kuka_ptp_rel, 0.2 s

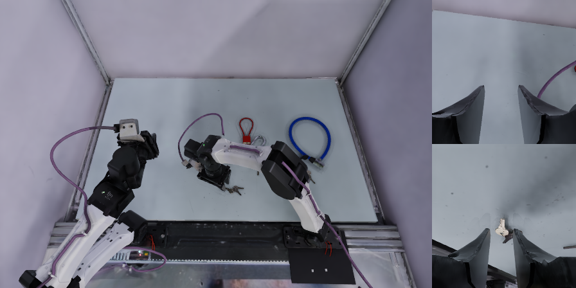R joints 60 125 95 -65 0 -3, 186 5 27, -2 -6 -100, 89 -46 1, 26. L joints -29 31 36 -14 -30 -13, 254 252 265, 99 1 -14, 3 -99 15, 37. Camera -186 26 966, 51 1 -86, 1 -100 0

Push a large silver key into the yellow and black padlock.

R: PTP_REL {A1 0.00, A2 0.32, A3 -0.55, A4 0.83, A5 0.00, A6 0.00}
R: GRIP(26.0)
